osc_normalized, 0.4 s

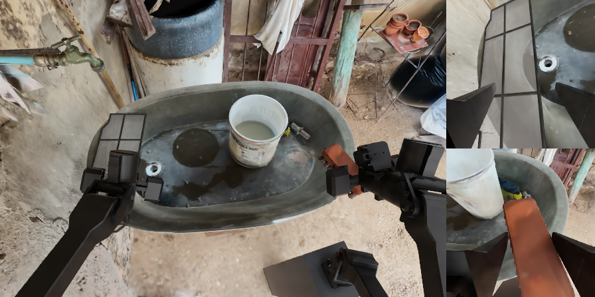R 227 -379 209, 69 -6 -72, -8 -100 1, 57. L 397 185 147, 66 12 -74, -29 -87 -39, 86. Camera 74 3 767, 47 -15 -87, -30 -95 0

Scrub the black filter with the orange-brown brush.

[0.050, 0.570, 0.032, 0.010, -0.001, 0.392, 0.62, 0.000, 0.000, 0.000, -0.002, 0.001, -0.004, -0.97]
